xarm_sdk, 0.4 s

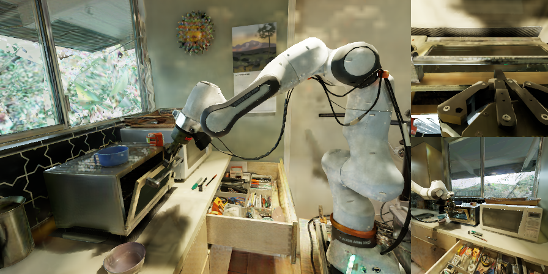R 637 94 233, 53 9 -84, -14 99 1, 0. Camera 193 758 508, 37 -90 -22, -93 -37 -5
arm.set_servo_cartesian([637.2, 93.6, 232.8, 179.1, 32.4, -172.4])
arm.set_gripper_position(0)

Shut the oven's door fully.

arm.set_servo_cartesian([689.7, 101.2, 243.3, 180.1, 30.5, -171.7])
